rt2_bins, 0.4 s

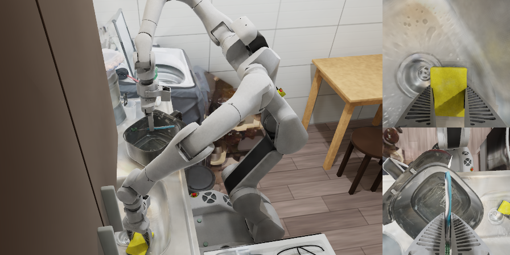R 386 -82 178, 0 0 -100, 9 100 0, 11. L 497 297 -115, 0 0 -100, -86 52 0, 72. Base. Head 0 41. Camera 440 1064 1102, -16 -76 -63, -98 20 0

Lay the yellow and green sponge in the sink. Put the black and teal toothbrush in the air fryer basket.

0 135 129 84 128 126 129 245 128 128 128 128 128 128 111 128 128 128 128 128
